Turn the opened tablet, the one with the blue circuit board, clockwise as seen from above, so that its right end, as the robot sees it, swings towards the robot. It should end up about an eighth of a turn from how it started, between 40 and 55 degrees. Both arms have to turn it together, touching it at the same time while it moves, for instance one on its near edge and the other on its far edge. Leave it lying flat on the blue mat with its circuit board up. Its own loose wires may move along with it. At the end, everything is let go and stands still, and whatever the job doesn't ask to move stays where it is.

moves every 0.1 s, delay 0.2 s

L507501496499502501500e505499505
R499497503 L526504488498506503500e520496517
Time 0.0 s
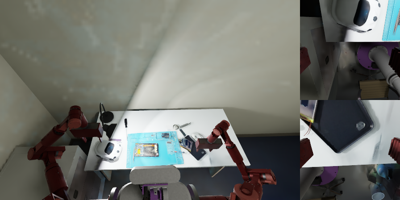C547 R605769365502600503600498500092e660743312 L410715357502600497600499502093e346697330

R499497502 L545508475497511506500e537494529
R499498501 L556511461496516510500e554491537
R499498502 L554511453497518513500e564488537
R499498502 L547511449499519514500e570487533
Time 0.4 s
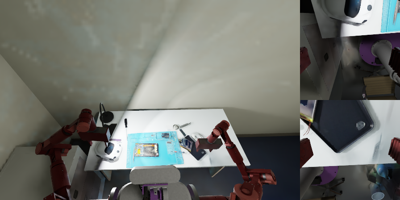C547 R605769364502600503600498500092e660743312 L423718349494600492599505491093e357696338

L534510453500517514500e566488525
L522508463501513511500e554491517
L512505477501508507500e534493509
L505501492501503503500e514496503
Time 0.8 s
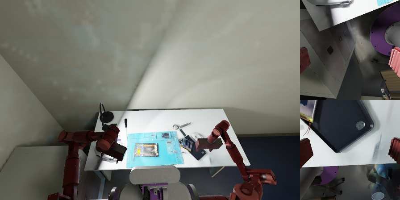C547 R605769364502600503600498500092e660743312 L440723329473596493591523466093e382692351

L502500499
hold
hold
hold
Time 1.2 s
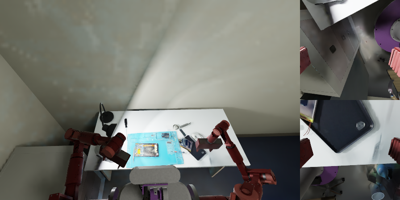C547 R605769365502600503600498500092e659744312 L442724325469595495588527461093e389691353

hold
R492503503e495502504
R468511511501501501500e482507515
R437518520503502503500e465513528
R410522523505501504500e449515537
R394522520507501503500e438512541
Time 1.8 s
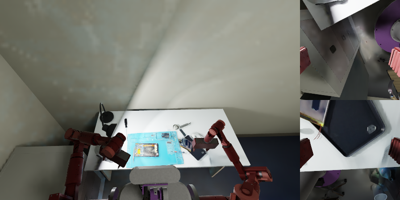C547 R596772367501600504600499498092e653745317 L442724325468595496588527462093e389690353

R384518513509500503500e430508541
R388513505509498503500e431503534
R397508498509497503500e434499528
R420504494509498502500e448497520
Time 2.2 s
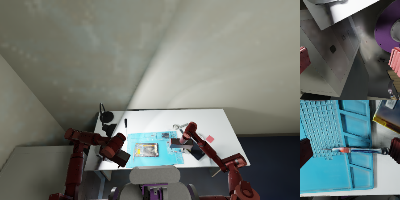C547 R551781374496599515600505496092e629750331 L442724325468595496588528462093e389690353

R451501494506498502500e468497511
R481500497e487499504
R497500499
hold
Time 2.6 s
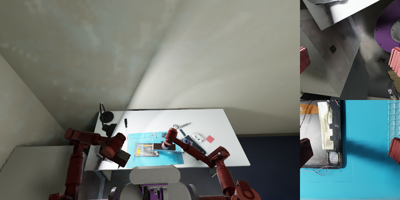C547 R523783371492597525600508500092e610749339 L442724325468595496588528462093e389690353

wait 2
L501500501e500501500
L505503504500500498500e501505500
L510508507500500496500e501510499
L514511510501499495500e502515499
L518514513502498494500e504520499
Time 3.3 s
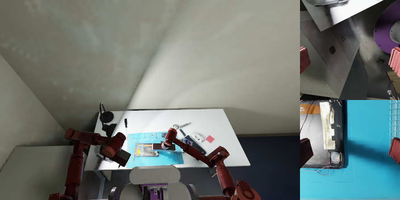C547 R523783371492596525600508500092e609749339 L443724327470595496589526462093e389692353

L522518516502497493500e504525498
L525521520502497492500e504528496
L526523523502497491500e504532495
L527524525503496490500e504535493
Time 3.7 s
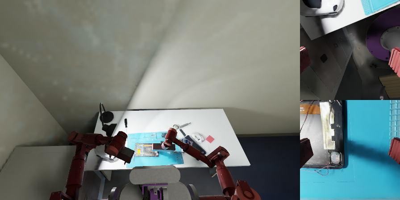C547 R523783371492596525600508500092e609749339 L451731333480598499592519466093e391700352

L526526526504495491500e505536491
L525527528505495492500e506538489
L524528530505495492500e506539486
L521530530506495492500e506540484
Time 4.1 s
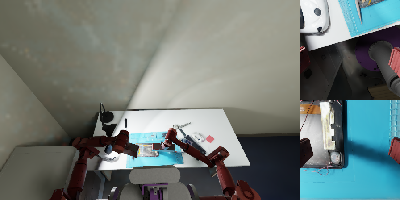C547 R523783371492596525600508500092e609749339 L462741345493600504596508473093e392715349

L517531530507495493500e505540481
L513530529507495495500e506538480
L510531529507494496500e507537478
L507531528507494498500e507536477
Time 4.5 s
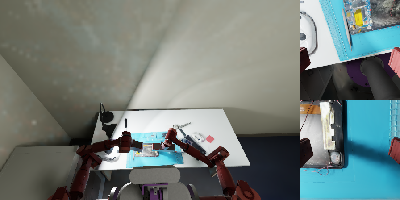C547 R523783371492596525600508500092e609749339 L470753358502599514598500480093e395731342

L503530525507494499500e507534476
L499528522507495500500e505531475
L496527519507496501500e505530474
L494525516507496502500e505527474
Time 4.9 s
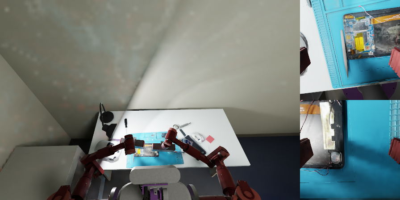C547 R523783371492596525600508500092e609749339 L472766370503597526599500488093e398745333

L493524514507496502500e504524475
L492521511506497503500e503521477
L492518508505497503500e504517480
L492515506504498503500e503514482
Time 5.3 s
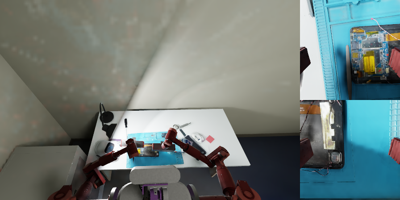C547 R523783371492596525600508500092e609749339 L469776378499593536600504494093e400756323

L493512504503499503500e503511485
L495509502502499502500e502508489
L497505501e501505494
L499502501e501502498
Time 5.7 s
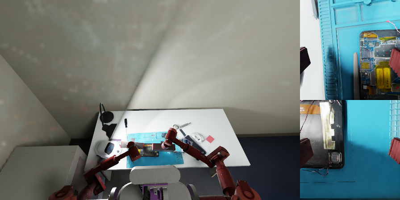C547 R523783371492596525600508500092e609749339 L466781380494591541600508497093e402761316

hold
hold
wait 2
R499501499500500499460 L500501502501499500460
R499502498500500499460 L501502504501499500460
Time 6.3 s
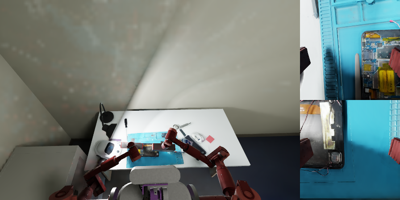C547 R523783371492596525600508500092e609750338 L465782380493591542600509497093e402762315

R500503497500500500460e491516486 L501503506500500500460
R500505496500500500460e489520482 L501503507500500500460
R499506495499500500460 L501504506500499500460
R499505497499500500475 L501504506500499500474
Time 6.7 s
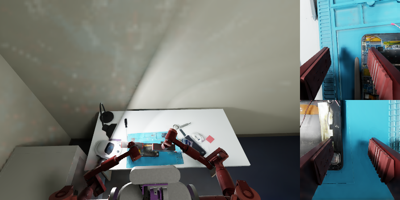C547 R523784371493596526600507499033e607752336 L466783382493590542600509498034e402762315

R499505498e494512488 L501505505500500500495
R500506498e492514485 L501506505
R499507497 L500507504
R499506498 L500507502500499501500
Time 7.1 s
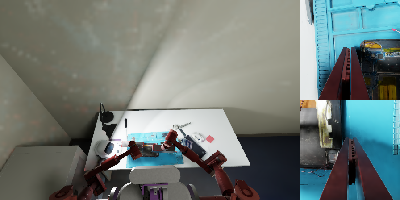C547 R523786370493596525600508500000e605756332 L466785384493590542600508499000e402762315

R500503499 L500504501
R500503500e495508491 L500504500
R500505500e494510488 L500505500
R499505499 L500505500
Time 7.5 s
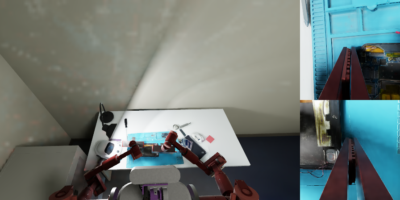C547 R523787369493597525600508499000e605758330 L466787386492590542600509499000e403762315

R499504499 L501504500
R498503500 L502503500
R497502500 L503502500
R496501500e492505494 L503501500
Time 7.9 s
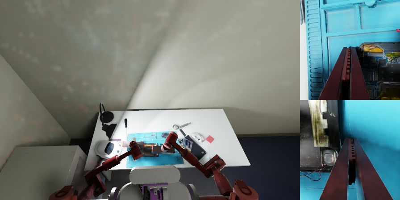C547 R522789369493597525600508499000e603761326 L467789386492590542600509499000e403762314

R496501500e491506493 L504500500
R496501499 L504500500
R497500500 L503500500
R497500500 L503500499
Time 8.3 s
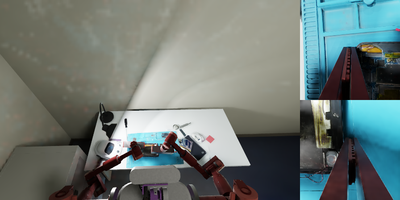C547 R521790369493597525600507499000e601762325 L468789386492590542600509500000e403762315

R497499500 L503499500
R496499500 L503499500
R496499500e493504495 L503499500
R497496500e493503495 L502497499
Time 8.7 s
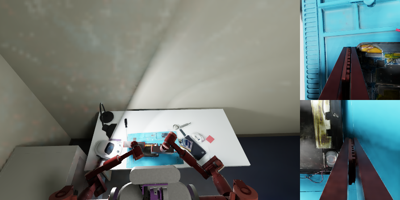C547 R521790369494597525600506499000e600763325 L468789386491590542599510500000e404762315

R497494500 L502494499
R498496500 L502496499
R499499500 L502499500
R498499500 L503500500
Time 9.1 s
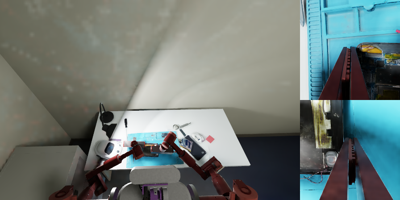C547 R521789369495597524600506499000e598763324 L467787386490590542599511501000e404762316

R498499500 L502500500
L502500499
L502500499
hold
L502500500
R499497496500503501500 L506498502500504499500
R501496492500507501500 L510496504500508499500
R501497490501510500500 L512497506500510499500
R500499488501511500500 L514499507500511499500
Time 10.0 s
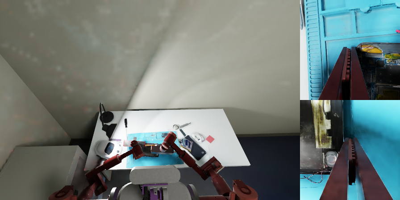C547 R522789368496597524600506495000e597764323 L469787387492590543599510496000e404761316

R499499487500511501500 L514500506500512499500
R499500488500511501500 L514500506500512500500
R498500489500511501500 L514500506500511500500
R498500489500511500500 L515500506500511499500
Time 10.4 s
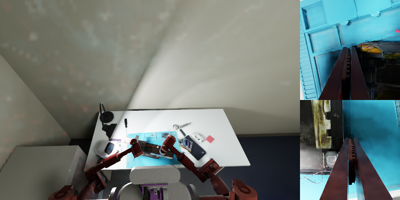C547 R522788363499597525598506480000e594765321 L473786390499590544598510482000e403760318

R498499494500506500500 L509500503500507499500
R497499495500506501500 L509500502500507500500
R497500492501510501500 L513501503499510500500
R496500490501511500500 L515500505499511499500
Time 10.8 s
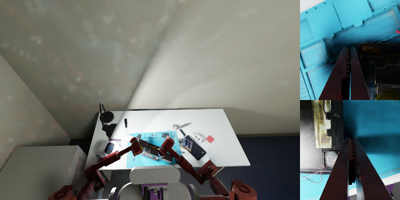C547 R522788358503597524594506465000e590767318 L478786393506590543594510467000e402758321

R497499495500506500500e496499501 L510500502500507499500
R496499495500506501500e495499502 L510500502500507499500
R496499493500510500500 L513500503500511500500
R495500492500511500500 L515499504500512500500
